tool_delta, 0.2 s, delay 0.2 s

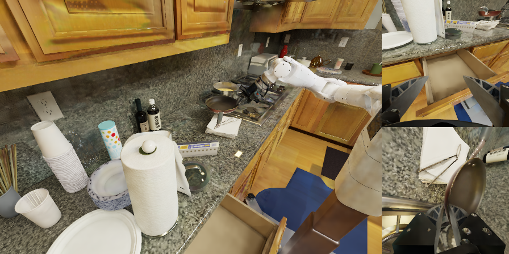R 294 454 910, -57 80 18, -79 -59 14, 8. L 150 537 89, -41 54 73, 88 0 48, 78. Camera 580, 0 57 82, 100 0 0

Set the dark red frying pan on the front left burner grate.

R501506497498500500492 L593565539483494512500
